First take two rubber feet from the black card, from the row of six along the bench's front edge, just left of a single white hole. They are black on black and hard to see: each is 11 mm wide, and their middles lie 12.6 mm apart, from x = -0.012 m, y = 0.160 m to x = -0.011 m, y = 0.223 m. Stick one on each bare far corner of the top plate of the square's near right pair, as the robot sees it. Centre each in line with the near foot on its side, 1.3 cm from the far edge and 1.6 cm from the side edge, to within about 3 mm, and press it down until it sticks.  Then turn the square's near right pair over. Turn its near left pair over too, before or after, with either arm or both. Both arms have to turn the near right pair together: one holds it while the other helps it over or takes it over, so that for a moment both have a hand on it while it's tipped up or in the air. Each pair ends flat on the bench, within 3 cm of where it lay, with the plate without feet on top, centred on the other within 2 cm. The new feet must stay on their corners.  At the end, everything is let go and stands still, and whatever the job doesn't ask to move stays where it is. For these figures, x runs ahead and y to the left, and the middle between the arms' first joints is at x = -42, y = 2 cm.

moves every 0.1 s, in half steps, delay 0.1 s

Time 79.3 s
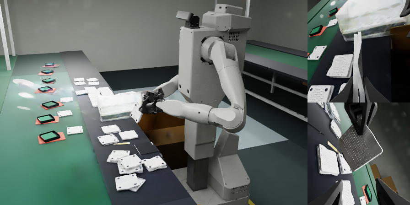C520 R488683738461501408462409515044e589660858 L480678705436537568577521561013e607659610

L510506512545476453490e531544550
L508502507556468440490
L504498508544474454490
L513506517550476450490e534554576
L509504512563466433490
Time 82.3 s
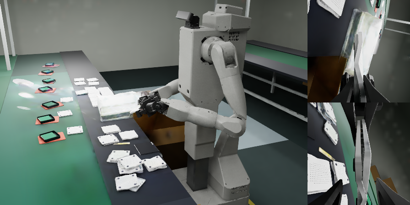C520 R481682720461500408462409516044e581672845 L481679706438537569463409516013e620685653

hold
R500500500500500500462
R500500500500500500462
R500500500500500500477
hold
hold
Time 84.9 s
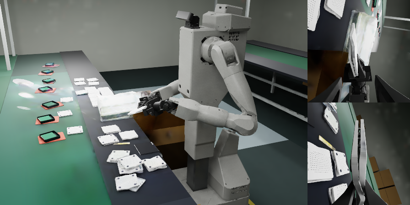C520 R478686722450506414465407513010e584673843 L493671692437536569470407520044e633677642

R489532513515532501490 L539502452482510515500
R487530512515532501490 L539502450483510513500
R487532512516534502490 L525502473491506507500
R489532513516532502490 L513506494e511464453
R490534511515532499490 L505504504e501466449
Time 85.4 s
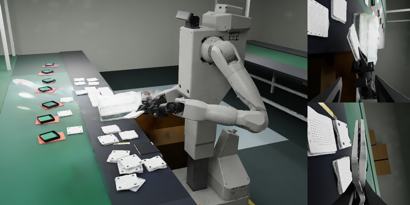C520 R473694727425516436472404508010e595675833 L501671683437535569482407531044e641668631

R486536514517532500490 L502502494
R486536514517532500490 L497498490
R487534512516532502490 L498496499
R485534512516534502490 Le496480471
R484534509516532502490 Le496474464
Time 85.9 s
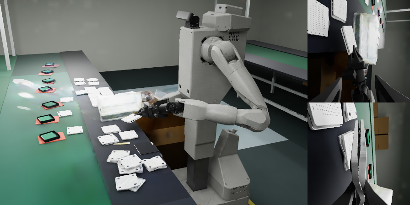C520 R471702731411523461475403501010e601678823 L501671682437536569482407532044e642665626

R485532507515530501490 L500502494
R486528508513526500490 L496498494
R493518502506514500490
R494518498 L501502504e498486482
R494518500 L500502500e497484478
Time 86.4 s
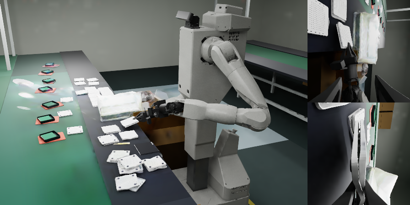C520 R468709733405525483476403496010e603681811 L501671682437537569482407533044e641662623

R494518500
R496512501
R496510501
R494510498
R494514498
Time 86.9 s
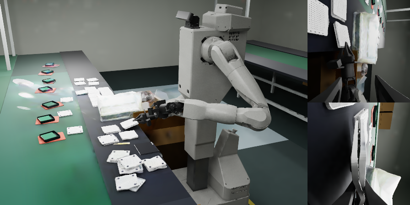C520 R468712733405524483476403496010e603682810 L501671682437537569482407533044e641661621

R494516498
R496510499 Le498492489
R496504499 Le498492489
hold
hold
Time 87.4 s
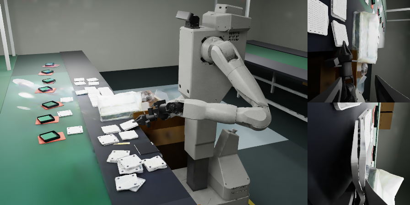C520 R467715733405524483476403496010e602682809 L501671682437537569482407533044e641660620

hold
R502500501503500486536
R506500502504500472536
R506494502505500468528
R503490503507500470508
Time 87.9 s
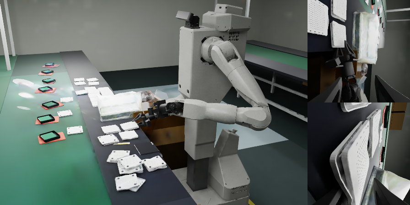C520 R468715733410541483460409494044e601682810 L501671682437537569482407533044e641659620

R504494501507500470500
R504494499505500470500
R515492501502500484500
R522492504
R534502506503492499500
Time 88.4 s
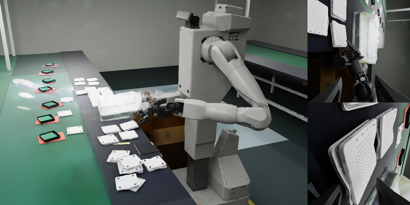C520 R469712733418556485445417492044e597683812 L501671682437537569482407533044e641659619

R542510507503486497500e528482534
R537508509503476499500e517478553
R535504509500472500500
R525484526503476499500
R515464542503482499500
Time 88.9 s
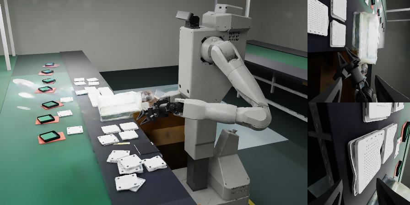C520 R478713735424558471446418481044e600678823 L501671682437537569482407533044e641659619

R511450540502482501500
R513452539502482501500
R515456540503484499500
R515456540503484499500
R513476524503490499500
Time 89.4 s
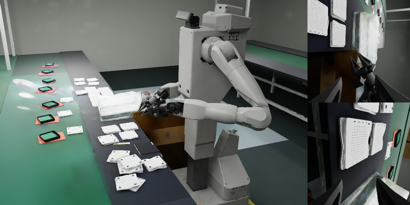C520 R479701743428557461449418474044e599672837 L501671682437537569482407533044e641659619

R509496510
R508508501
R504506499
R502504501
R502504501
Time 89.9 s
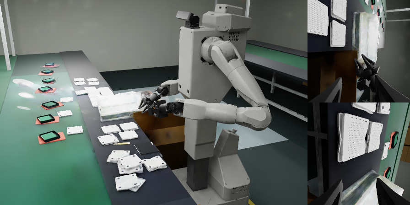C520 R480698746429557459451418472044e599669842 L501671682437537569482407533044e641659619

R502504501
hold
hold
hold
hold
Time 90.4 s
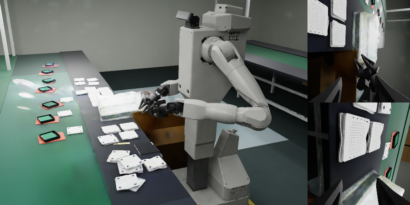C520 R480698746429557459450418472044e599669842 L501671682437537569482407533044e641659619

hold
hold
hold
hold
hold
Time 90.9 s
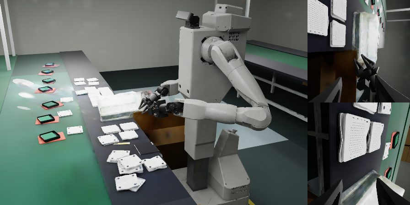C520 R480698746429557459450418472044e599669842 L501671682437537569482407533044e641659619

hold
hold
hold
hold
hold
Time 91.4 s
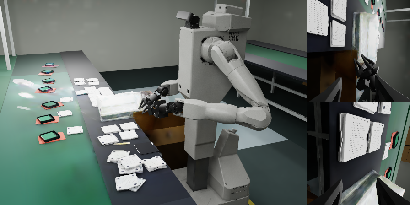C520 R480698746429557459450418472044e599669842 L501671682437537569482407533044e641659619

done
